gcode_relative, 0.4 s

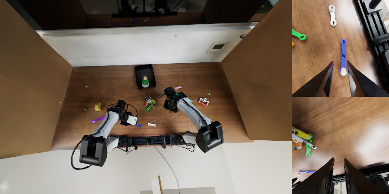R 238 -153 112, 1 0 -100, -41 -91 0, 23. L 153 141 67, -13 -43 -89, -95 31 -1, 32. Camera 28 26 910, 37 0 -93, -4 -100 -1

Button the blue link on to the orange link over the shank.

T1 G91 G1 X0.0 Y0.0 Z0.0 A0.0 B0.0 C0.0 S22.4
T2 G91 G1 X-4.6 Y-5.1 Z-10.3 A-0.2 B0.5 C-0.5 S33.0
